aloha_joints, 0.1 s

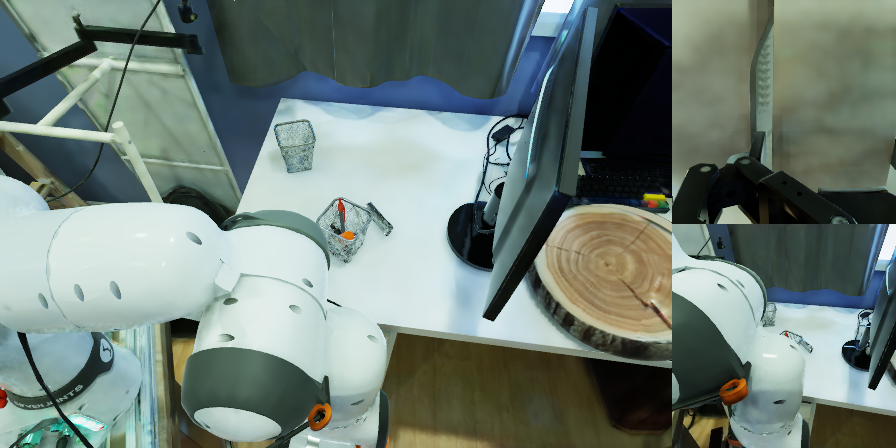R joints -23 75 -5 -113 91 96 -100, 391 44 -113, 41 89 -21, 6 20 98, 88. Camera 303 -320 764, 20 59 -78, 95 -33 0
[-0.405, 1.318, -0.094, -1.976, 1.587, 1.677, -1.738, 1.00]

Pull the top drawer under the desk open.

[-0.323, 1.232, -0.204, -2.023, 1.544, 1.819, -1.682, 1.00]
